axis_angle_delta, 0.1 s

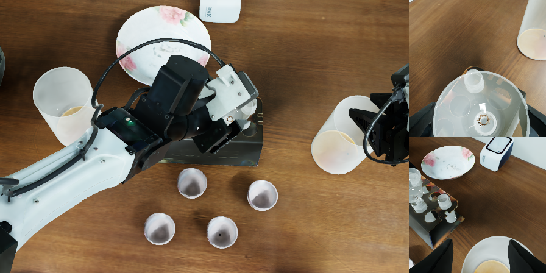R 319 -273 229, 67 55 -49, 62 -79 -4, 44. L 344 -66 164, 46 -64 -61, -85 -53 -9, 66. Camera 4 3 856, 38 -4 -92, 1 -100 4

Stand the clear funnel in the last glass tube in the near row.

right position: 0.0 0.0 0.0; rotation: 0.59 -0.51 0.63 0.1; gripper: 4.5
left position: 0.1 -0.1 -1.2; rotation: 0.64 0.77 0.05 1.7; gripper: 6.2
